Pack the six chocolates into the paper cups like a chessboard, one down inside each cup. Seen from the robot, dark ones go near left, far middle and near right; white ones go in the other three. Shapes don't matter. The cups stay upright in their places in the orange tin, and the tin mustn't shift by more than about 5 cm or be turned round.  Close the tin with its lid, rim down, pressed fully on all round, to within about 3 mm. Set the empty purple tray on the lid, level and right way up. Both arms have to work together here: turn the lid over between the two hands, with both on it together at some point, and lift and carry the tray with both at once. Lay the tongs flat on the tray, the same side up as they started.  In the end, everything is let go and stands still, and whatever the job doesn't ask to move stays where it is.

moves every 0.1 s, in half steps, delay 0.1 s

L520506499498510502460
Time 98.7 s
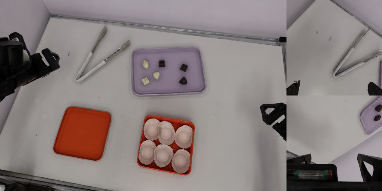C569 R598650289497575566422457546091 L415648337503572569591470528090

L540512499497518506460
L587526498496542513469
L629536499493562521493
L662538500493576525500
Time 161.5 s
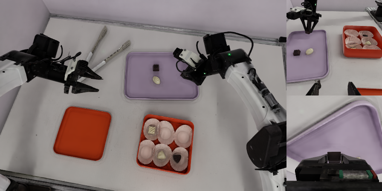C569 R542677341458587527444499417024 L463650316591539487486500401035

R486418363501474490490
R450466353496468486490
R426496353496464484490
R423504361500464484490
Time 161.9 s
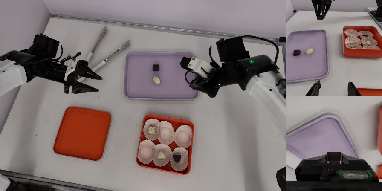C569 R542665319460589520453499412024 L463650316591539487486500401035

R430498372504468483490
R436486382508470485490
R442480399510474487490
R450482410509478489490
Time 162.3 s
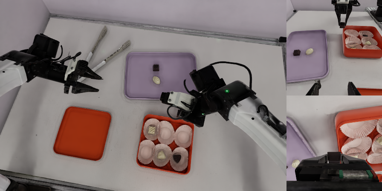C569 R530669294466594507471496404024 L463650316591539487486500401035

R464486440507484493490
R477488463507492495490
R491484491508498499490
R499482504508502499490
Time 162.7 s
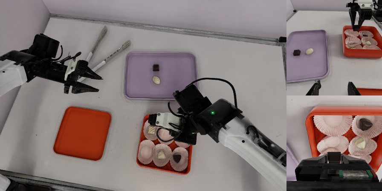C569 R524670281471596503483498401024 L463650316591539487486500401035

R498476512508504503490
R496476513506504503490
R496474513506504503490
R496474513506504503490
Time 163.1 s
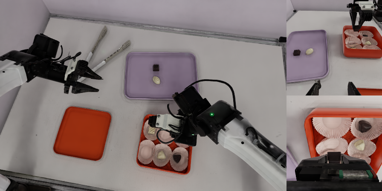C569 R524670281472596503483498401024 L463650316591539487486500401035

R496476513506504503490
R495478511507502505490
R493482509504502503490
R495488507
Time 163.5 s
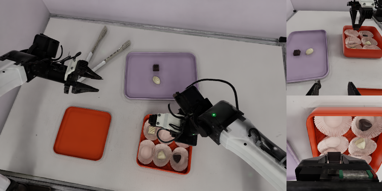C569 R524668282471596505482500402024 L463650316591539487486500401035

R495496507
hold
R502506500
R500506498
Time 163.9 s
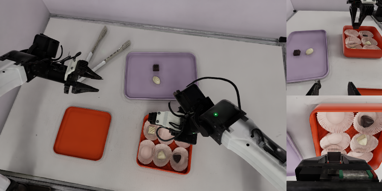C569 R524666283470595507481501402024 L463650316591539487486500401035

R500506498
R502506498
R502506498
R502506498
R502506498
R502506498
R502506498
R496522499
R490538501
R484564504
R480588505
R482598500
R484594502
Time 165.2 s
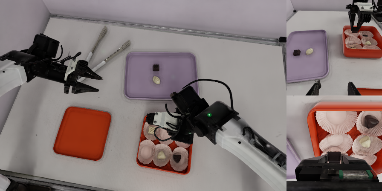C569 R522673283470595506482501402024 L463650316591539487486500401035

R487574506
R491562507
R493550505
R494544503
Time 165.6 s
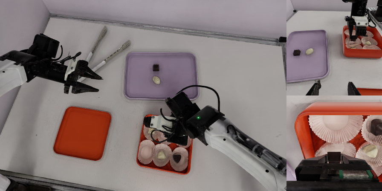C569 R520683284470595506481501402024 L463650316591539487486500401035

R496538499
R499534496
R501528494
R503526494
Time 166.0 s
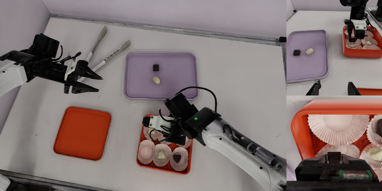C569 R519685285469595508481502402024 L463650316591539487486500401035

R505524493
R505524491
R505524491
R505520491
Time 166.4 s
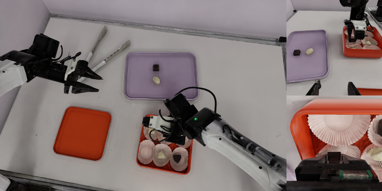C569 R519687285470595507481502402024 L463650316591539487486500401035

R503512496
R500504498
hold
hold
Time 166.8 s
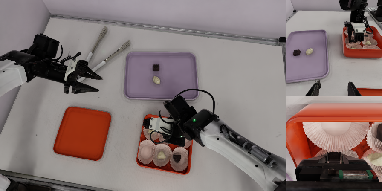C569 R520688284470595507481501402024 L463650316591539487486500401035

hold
hold
R502498500500500500514
R500498500500500500508
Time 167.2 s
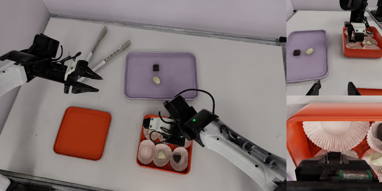C569 R520688284470595507481501402024 L463650316591539487486500401035

R500498500500500500506
hold
hold
hold
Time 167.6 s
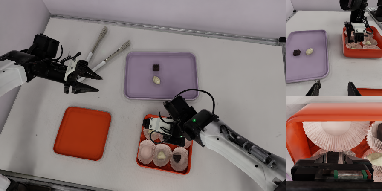C569 R520688284470595507481501402032 L463650316591539487486500401035

hold
R502480500
R502460500
R512418496
R520376497
R528342512504504503500
R534326526507510507500
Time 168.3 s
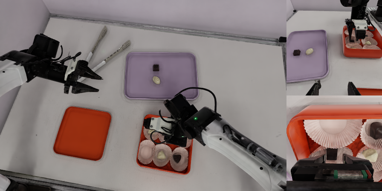C569 R520682283472596505481499402032 L463650316591539487486500401035

R526382571508528511500
R516450603506542513500
R501504627502554516500
R489536645502560516500
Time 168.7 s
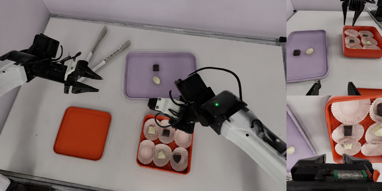C569 R522664294467593515469504405032 L463650316591539487486500401035

R479538662507564519500
R477524671513566520500
R477504662517562522500
R484496649517556522500
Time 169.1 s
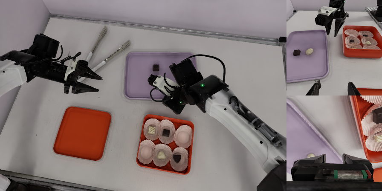C569 R520674315468592524443501418032 L463650316591539487486500401035

R493492612514544516500
R497490585512534513500
R501486554509522509500
R503482538509514507500
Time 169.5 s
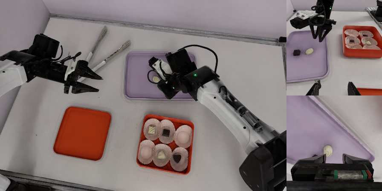C569 R517677329468589534428500431032 L463650316591539487486500401035

R504482530509508505500
R504480528509506505500
R503482526508504503500
R503482526508504503500
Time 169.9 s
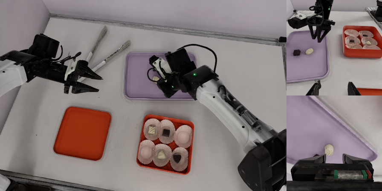C569 R517676330468588535426499433032 L463650316591539487486500401035

R503484524508502503500
R504490518506502501500
R503498510
hold
